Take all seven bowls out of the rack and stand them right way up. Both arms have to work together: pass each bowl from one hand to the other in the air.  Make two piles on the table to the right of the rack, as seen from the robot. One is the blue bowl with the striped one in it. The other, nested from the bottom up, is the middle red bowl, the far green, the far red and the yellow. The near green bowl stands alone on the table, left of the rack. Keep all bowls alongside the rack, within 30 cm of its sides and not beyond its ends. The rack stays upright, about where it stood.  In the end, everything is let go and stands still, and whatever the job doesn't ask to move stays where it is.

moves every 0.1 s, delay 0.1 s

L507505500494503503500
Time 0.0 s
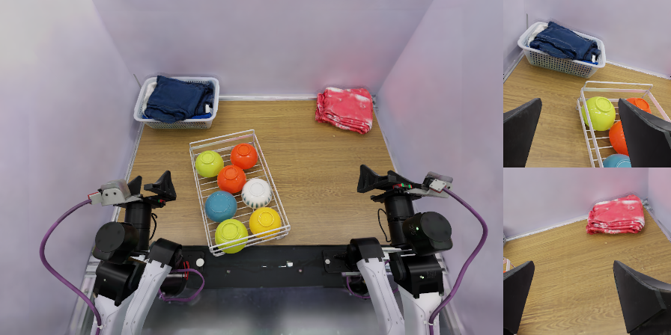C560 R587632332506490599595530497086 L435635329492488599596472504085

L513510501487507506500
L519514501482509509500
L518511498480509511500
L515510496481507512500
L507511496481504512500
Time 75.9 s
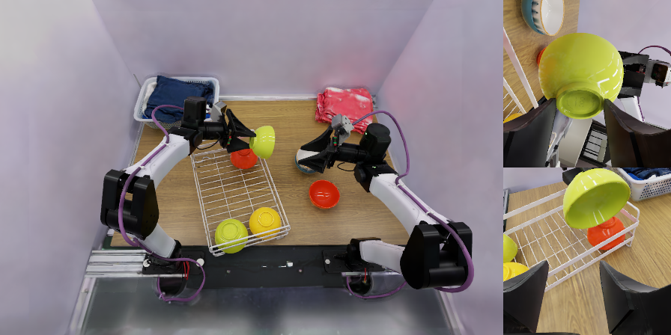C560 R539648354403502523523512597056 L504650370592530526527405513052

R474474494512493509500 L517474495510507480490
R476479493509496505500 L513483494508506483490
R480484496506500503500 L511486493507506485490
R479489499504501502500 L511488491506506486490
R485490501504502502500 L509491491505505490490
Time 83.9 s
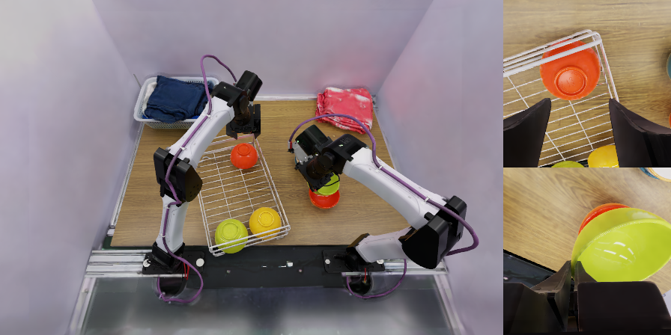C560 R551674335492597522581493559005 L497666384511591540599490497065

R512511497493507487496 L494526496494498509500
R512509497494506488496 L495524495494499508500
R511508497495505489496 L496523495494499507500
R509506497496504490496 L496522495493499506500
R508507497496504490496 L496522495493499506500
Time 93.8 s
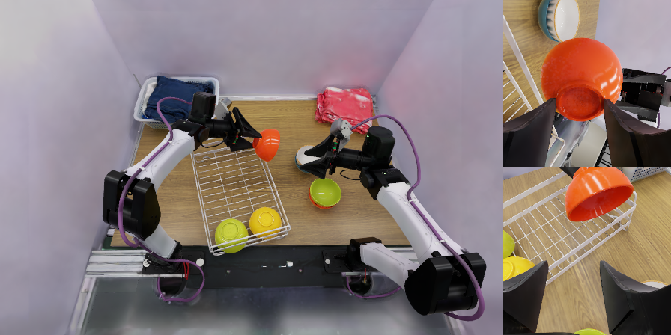C560 R540649349406513532534512593056 L507652370585543530541410510052

R475474506515488516500 L511464493510504470490
R469476504513490513500 L508464492511504473490
R474480500511493508500 L505465492512504480490
R475486500508496505500 L505471491511504483490
R479492503505500503500 L504479490508504486490
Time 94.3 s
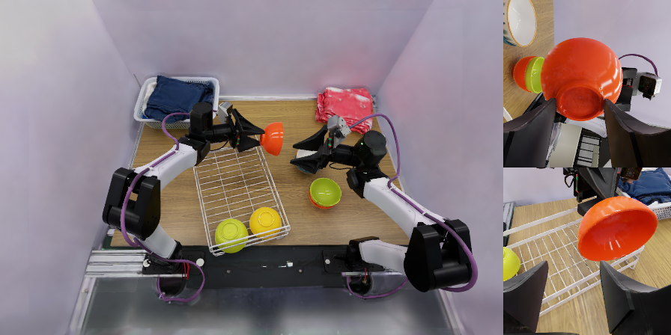C560 R532643351402495521520505598056 L511647371593516532514401509052

R478496505503501502500 L504487490507504487490
R480498507 L502492492505503491490
R484497510502502501500 L501496492505503494490
R486496511503503501500 L501496492505503496490
R486495510503502501500 L500497491505503497490
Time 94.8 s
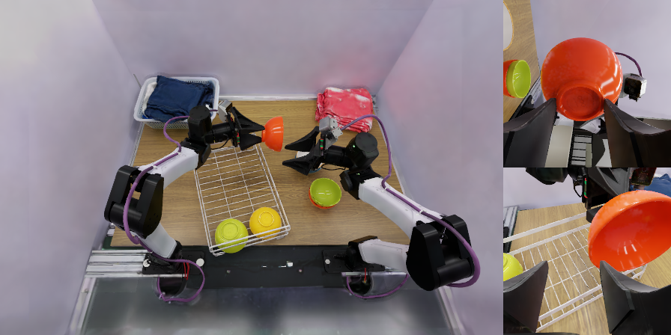C560 R526643350402493519519505598056 L511643371595505532503400507052

R489495510503502501500 L500500492504503498490
R489495509503502501500 L500501493504502499490
R488495509503502501500 L501499495503501500490
R488494508504501501500 L501499497
R490494508503501501500 L501498498
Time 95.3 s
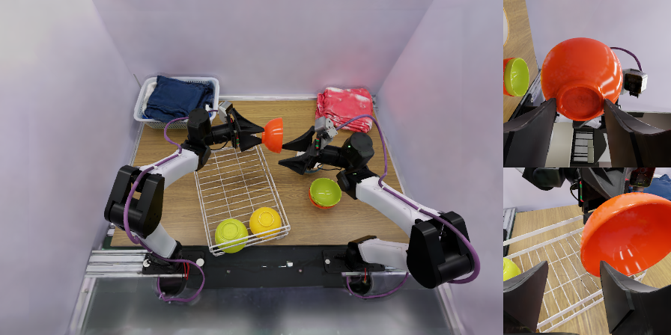C560 R523643350402493520520506598056 L511643369595502530501400504052

R493494509503501501500 L500498499
R494494508503501501500
R494494507504501501500
R494494507504501501500
R495495506503501501500
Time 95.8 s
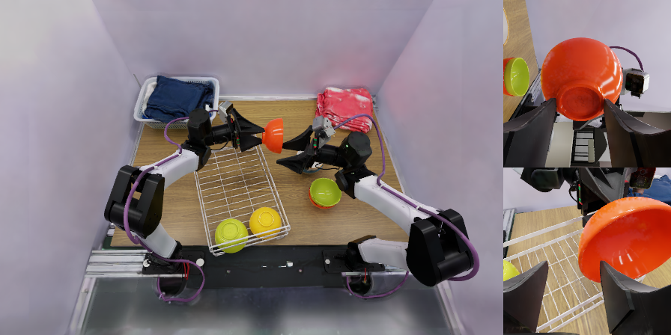C560 R522643351402493520520506598056 L511643369596502529501400504052

R498495504503501501500
R499496502
R500497501
hold
hold
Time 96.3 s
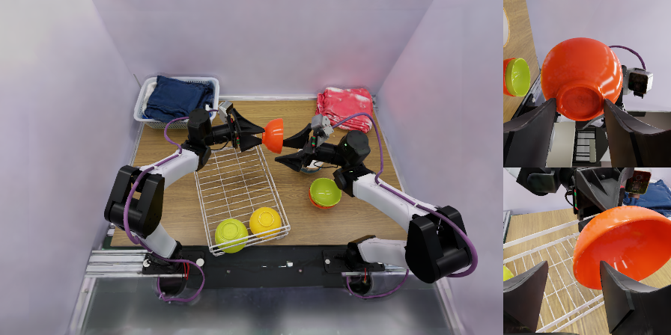C560 R521642352403492521521503598056 L511643369596502529502400503052

hold
hold
hold
hold
R500501499500499499460
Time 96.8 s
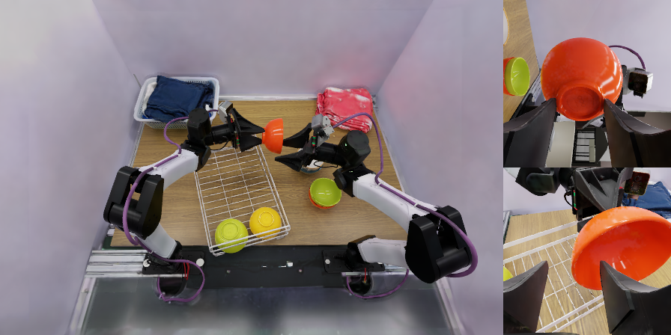C560 R520642352403491521521502598056 L511643368596502529502400503052

R500501499500499499460
R500501499500499499460
R500502499499499499482
R500503499498499499488
R500503499498500499495
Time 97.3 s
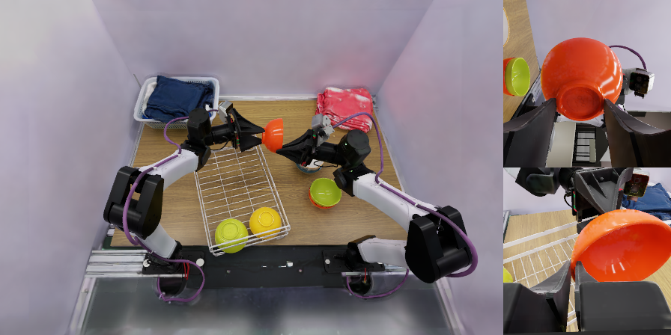C560 R520641352403491521521501598006 L511643368596503529502400503052

R500502499
R500502499
hold
hold
hold
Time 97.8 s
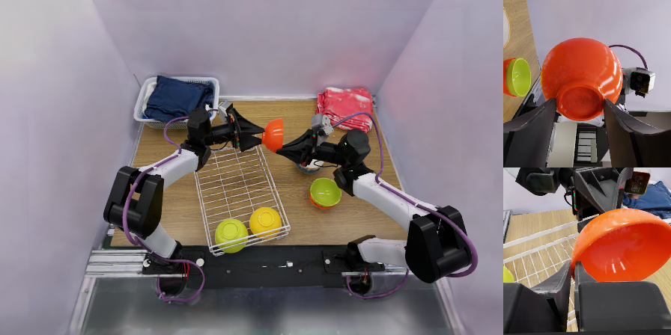C560 R520641352403492521521502598005 L511643368596503530502400502052

hold
hold
hold
hold
hold
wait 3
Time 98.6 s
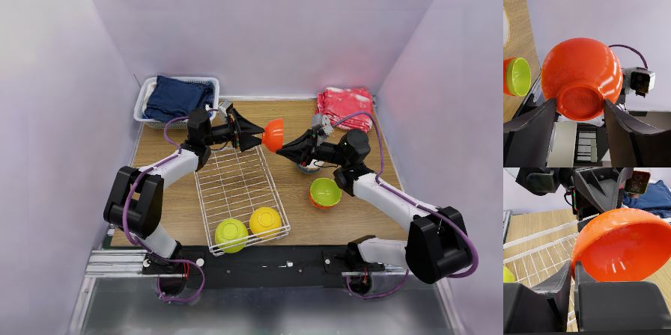C560 R520641352403492521521503598005 L511643368596503529502400502052

hold
L500500500500500499514
L500499500500500499513
L500500500500500499511
R500498500
R501498500 L500501500503500501500
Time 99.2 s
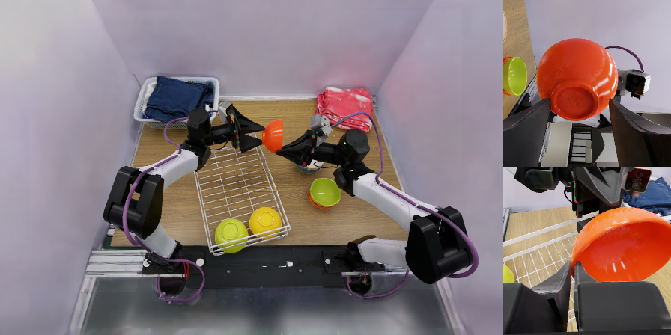C560 R520642352403493521521503598005 L511642369595502530501400506064

R501498499 L500501500504501501500
R506502497497503495496 L494504494503500506500
R511506495493506489496 L487507488503500511500
R516510492490509483496 L487511478502499518500
R519512494487512480496 L489512470502498523500
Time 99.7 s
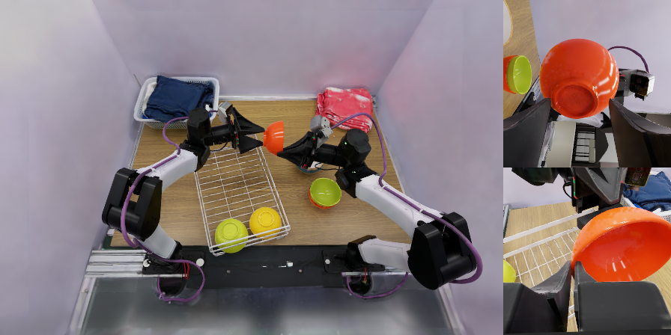C560 R521643351403496522522503597005 L511643368595505530504400504065

R520513496487513478496 L493520467500497528500
R521516495487513476496 L496530468497496531500
R521517493487513475496 L501536467495497533500
R522517491487513475496 L500539467494496534500
R523515490488513475496 L498538467494495535500
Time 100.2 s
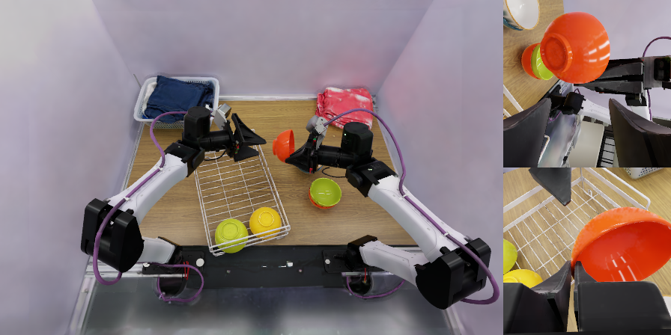C560 R528649348410528535539513591005 L510642355590528534531405498065

R524513490488513476496 L496536466495495535500
R525510491489512476496 L495534466496495535500
R525510491489512476496 L494532466497495536500
R524511492489513476496 L492532467497494536500
R524514493488513475496 L490531468498494536500
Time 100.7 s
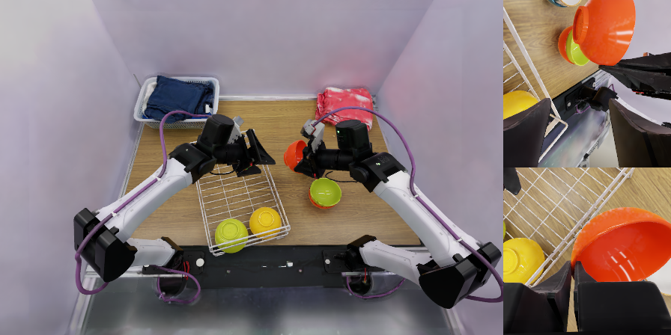C560 R535654344428558539555513582005 L514649342574557535561421500065

R524515493487513475496 L488534470498493536500
R525513494487514476496 L488536471497492537500
R525512493488515477496 L488540472496492538500
R525512492488515477496 L487540473496491538500
R525511491488515477496 L484540473497491538500
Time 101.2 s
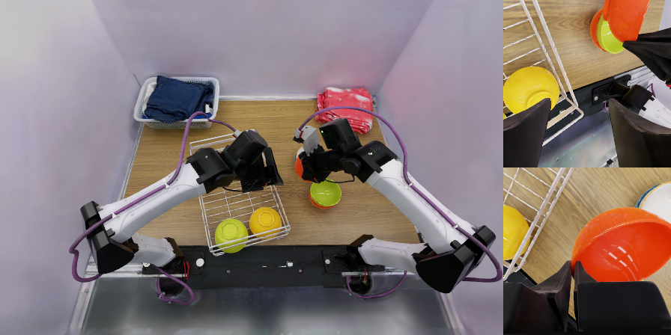C560 R543661340454582535568506573005 L518654329551577538583445499065

R524511492488516477496 L482539473498490538500
R524512492488516477496 L481538476499491536500
R524512492489515478496 L480536479500491534500
R519507494492512483496 L477529487500492528500
R518505495493512484496 L477524491501493525500
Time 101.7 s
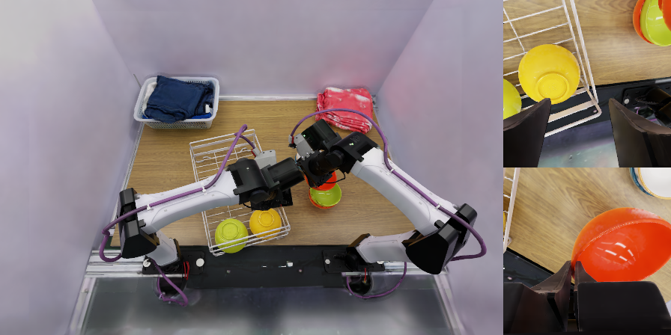C560 R549668336483595525578498563005 L520664318523589539596474504065

R516504495494511485496 L478521493501494522500
R513503497495510486496 L480519493501496520500
R512504496495508487496 L481519493501497519500
R511503497496507489496 L481517495500497517500
R510501498497507490496 L482515496501497516500
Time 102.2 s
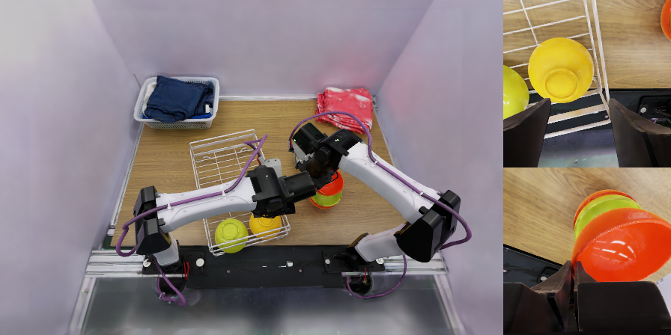C560 R553672334499598518582491557005 L519669315510591540599486508065

R509500499497506492496 L482513497501498515500
R508501499497506492496 L482511498501499514500
R508501499498505492496 L482509499501499513500
R507500500498505492496 L483508500501499512500
R506499500499504494496 L483508500500499511500
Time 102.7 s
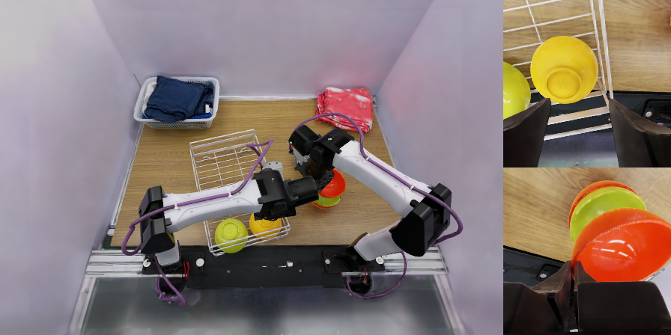C560 R555675334507599514584487553005 L519671315505591540599491510065

R505497500499503495496 L483508500500499511500
R505495500500502496496 L484507499500500511500
R505495500500502496496 L486504499500500509500
R505495500500502496496 L490501498500500506500
R504496500500502497496 L493500498
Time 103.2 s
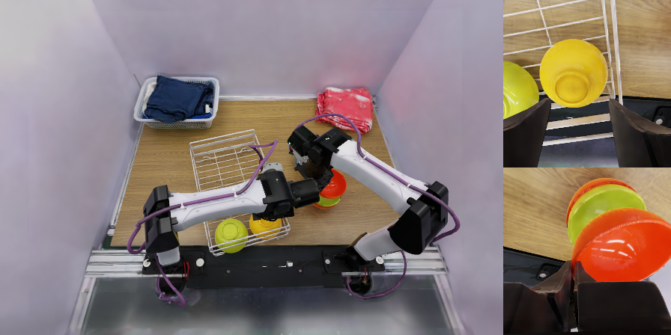C560 R556675334510599513584485552005 L517673315497591541599498510065

R502497500 L497500499
R501498499
hold
hold
hold
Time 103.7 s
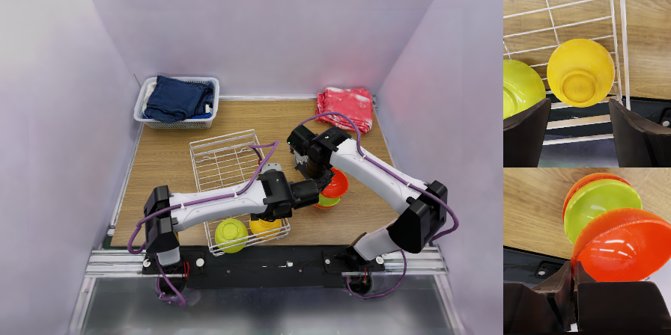C560 R556674334513598513585483550005 L515673315495591541599501510065

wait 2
R495511506503500502496 L506506501497500495500
R491519510505500504496 L509512503494500492500
R490523512505500504496 L509514503493501492500
R494526507503500503496 L504517500492501494500
R497523504502499502496 L501515499493502495500
R500523500501500500496 L499514496494502496500
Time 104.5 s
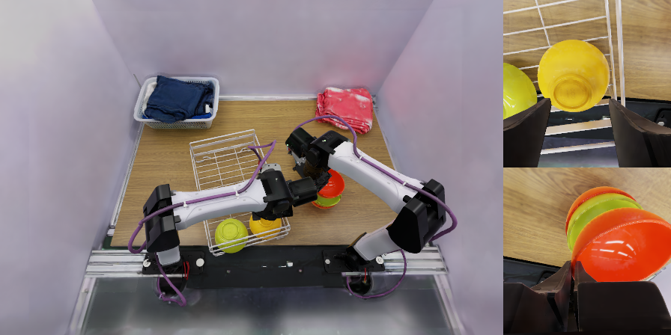C560 R555678335511598516585483550005 L517676315498593538599498511065

R501520499 L498512496494502497500
R500516499500500500496 L498507497495502497500
R501513498 L497505498496502497500
R503512496499499499496 L494505498496502498500
R505513494498499499496 L493506497496502499500
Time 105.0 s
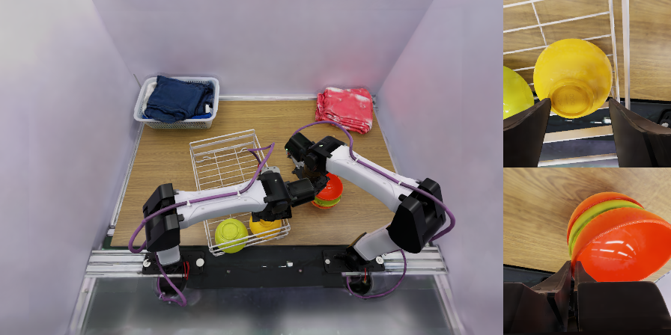C560 R555683335511598515585483550005 L517681315499594534599498511065

R505513493497499498496 L492508497496501500500
R504511494 L491508497496501501500
R503509496 L491508497496501501500
R502508497 L491508497496501501500
R502508497 L492508497496501501500
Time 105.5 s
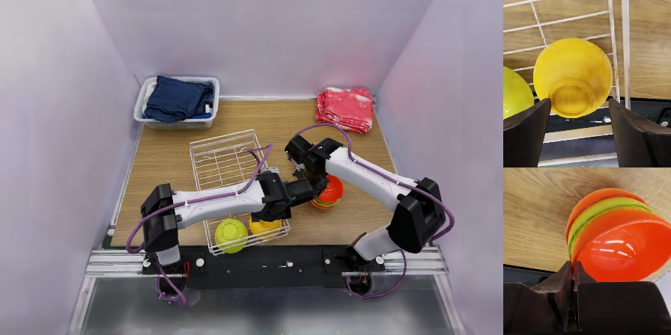C560 R556685334512598514585482550005 L516681314500594534599496510065

R502508497 L491508497496501502500
R502508497 L491508497496501502500
R502506497 L492508497497501502500
R500503499 L492508497497501503500
L492508497497501503500
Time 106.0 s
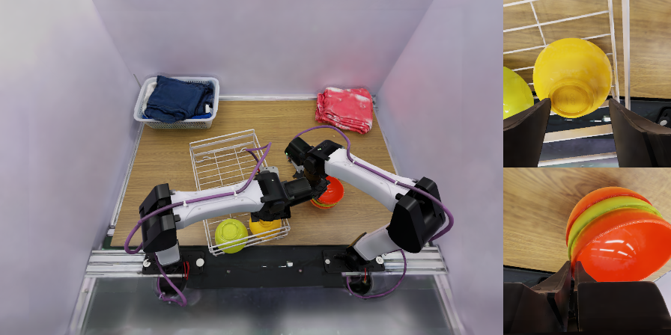C560 R557687333513598513585482550005 L516681315501594533599495510064

L492508497497501503500
L492508497497501503500
L492508497497501503500
L491496497497501503500
L491485497497501503500
L491479497497501503500
L494474498
L496482498
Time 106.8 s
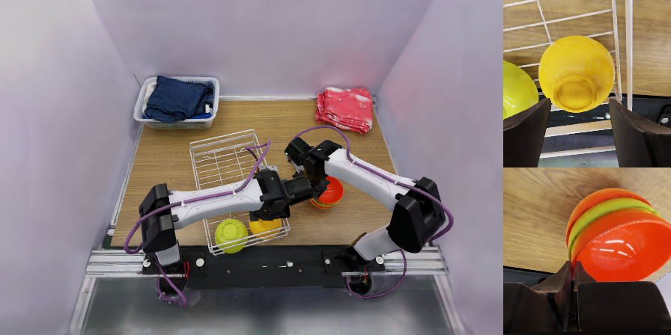C560 R557687333513598513584482551005 L515679314499594533599497511064

L495490498
L495496498
L497496498
L499496499
L500496499
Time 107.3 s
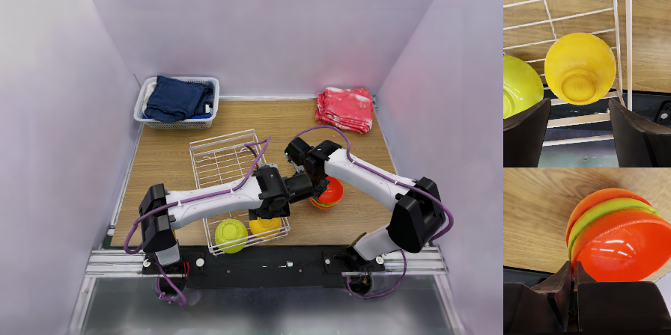C560 R557687333513598513584482551005 L514675314498595532599498510064

L500496500
L500498500
hold
hold
hold
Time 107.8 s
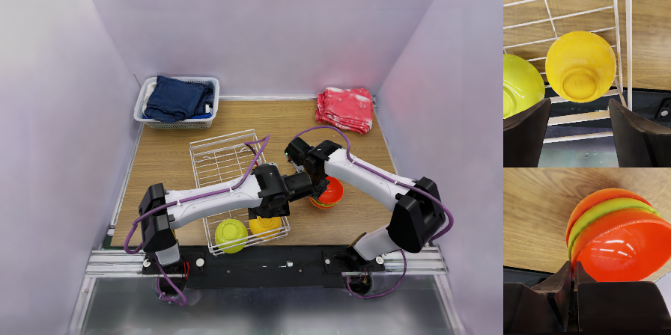C560 R557687333513598513584482551005 L514674314499595531600498510064

hold
L505506502498500497500
L508512504497500495500
L508514504497500495500
L505518502497501496500
L503518499497501498500
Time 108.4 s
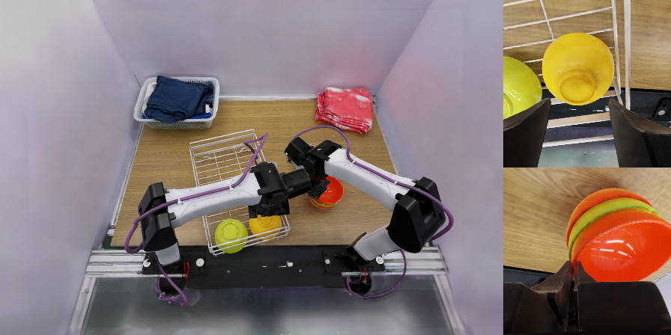C560 R556687333513598513584482551005 L515675315500596528599496510064

L502517499497501498500
L501514499
L501512500
L499511499499500500500
L498510498
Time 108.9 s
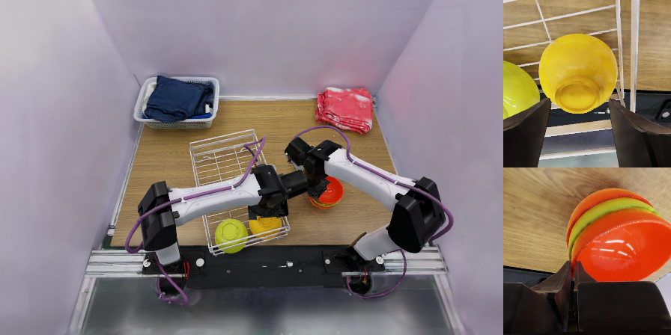C560 R556687333513598513584482551005 L515680314501597525599496510064

L496511498499500501500
L496511498
L498508499
L499506500
L499506500
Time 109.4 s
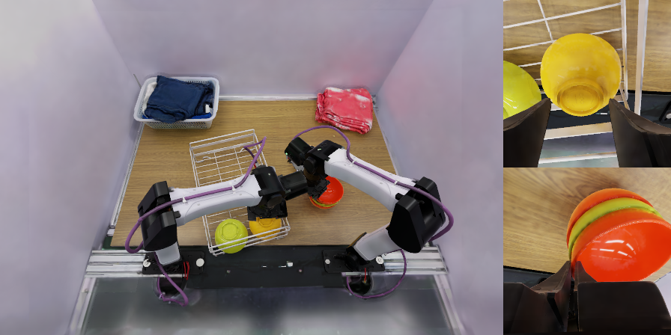C560 R556687333513598513584482551005 L514682314500597524600498510064

L499506500
L499505500
hold
hold
L501498500
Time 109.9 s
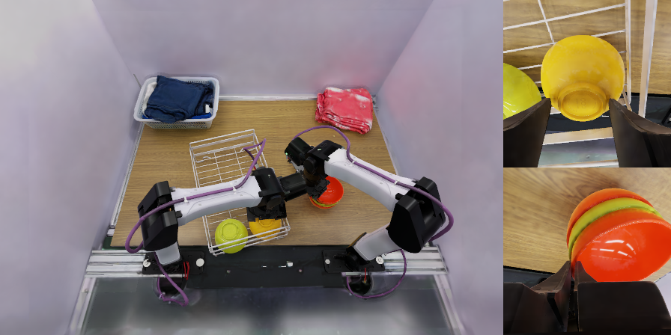C560 R556687333513598513584482551005 L513684314500597524600498510064

L500498500
L500498500
L500498500
L499498500
L500498500
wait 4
R500500500500500500540 L500499500500500500475
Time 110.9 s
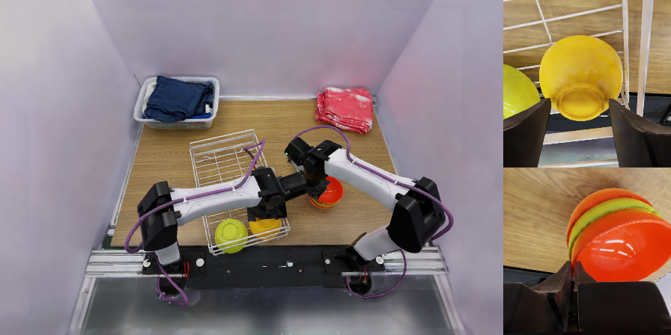C560 R556687333513598513584482551005 L514683314500597524599497510064

R500500500500501500540 L500499500500500500475
R500500500500500500540 L500499500500500500482
R500500500500500500515 L499500500500500501488
R500500500500500500511 L499500500500500501488
R500500500500501500505 L500499500500500500488
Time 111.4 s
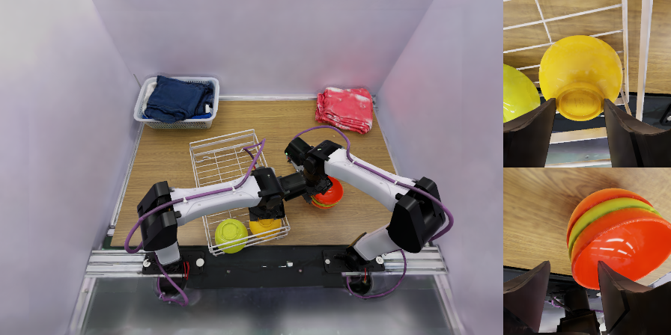C560 R556687333513598513584482551054 L514683314501597524599497510052

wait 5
L499492502
L497484504500500501490
R498485499501500502500 L492475508
R496471498502499503500 L488469511
R491452499505496508500 L483461508502501496490
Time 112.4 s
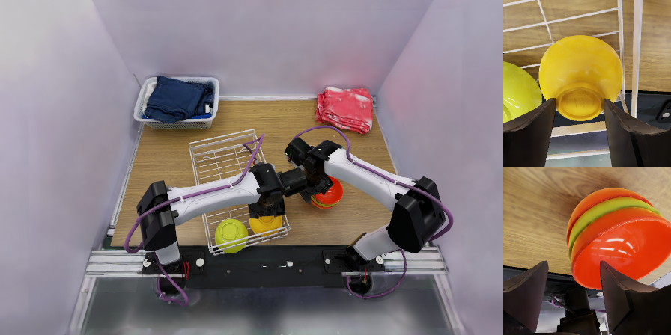C560 R557686333513598513584482551056 L514679316501597524599496510052

R487438500508493513500 L481452504504501492490
R487439501510491518500 L484441500505501489490
R489446501511489520500 L489434499505501489490
R491459502510487520500 L495447507503502486490
R491468505510486520500 L497465514501503483490
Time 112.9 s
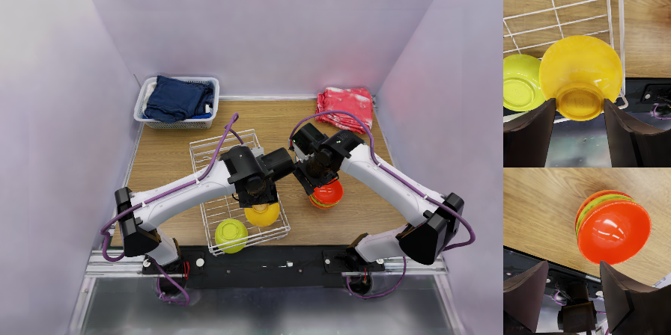C560 R552669334496597523583490555056 L509658318513594530598483510052

R489472510512486521500 L497481520499503480490
R486473514514485523500 L504486524500505476490
R485475515515485524500 L512489526500506472490
R485478515515484524500 L519489529501508470490
R484479515516484525500 L522489531502508468490
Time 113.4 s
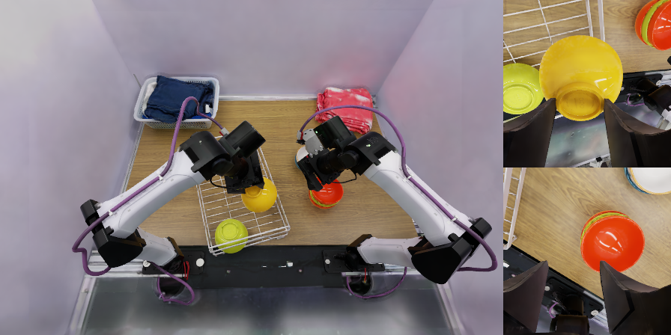C560 R551661336475592530578501563056 L503650326531590530593464512052

R483479516517483525500 L524487532504509467490
R482477516518483525500 L525485532505509466490
R481475517518483526500 L525482533505509465490
R481475516519482526500 L525481534506509464490
R482475516519482526500 L523480534507510464490
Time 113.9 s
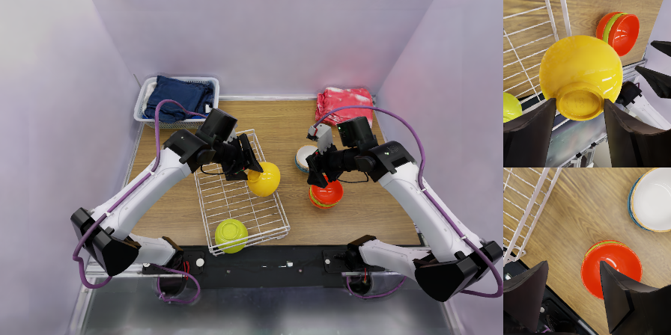C560 R549658340447577536567512573056 L505650339560575529575435513052

R482474515520482526500 L522480534507510464490
R481471514521482526500 L522478534507510463490
R481470513522482526500 L522480534507509463490
R482469512522482526500 L521484535505509464490
R483468512523482526500 L518484533505509465490
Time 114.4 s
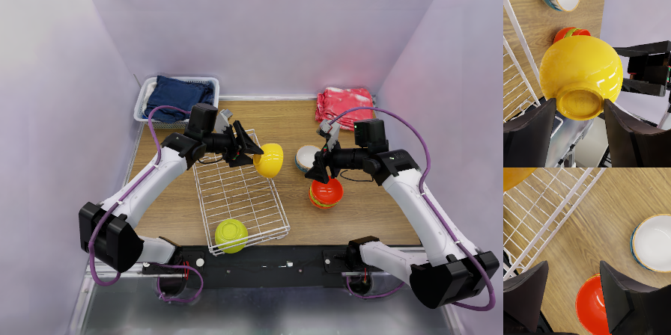C560 R546655345425555536554519582056 L507647352583548530547412509052

R484467511523482526500 L516481533506509466490
R484467510524482526500 L513480527506508469490
R484466509523483526500 L511481521507508472490
R484467509522483525500 L509482516506508475490
R485467508521484524500 L506484514506507477490
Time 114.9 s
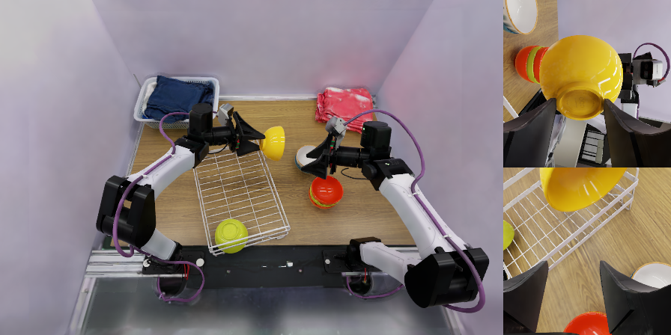C560 R542651349409526532537517591056 L511646366594519528517402508052

R485469508520485522500 L504487508506506483490
R486470506520486520500 L502490501505505488490
R480469503519488517500 L502491496504505493490
R474470500518490513500 L501495495504504495490
R478474496515493509500 L501500496502504497490
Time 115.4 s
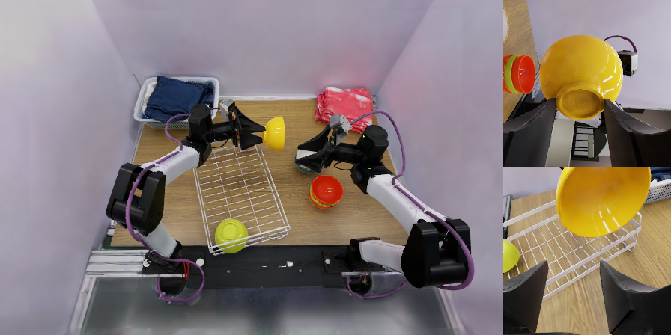C560 R536648354403500523522513597056 L512642369597503526502400504052

R479478495512496506500 L501502496502503497490
R483484497509500504500 L501503497501502498490
R482490500507501502500 L501504499
R487493502505502501500
R491493505505503501500
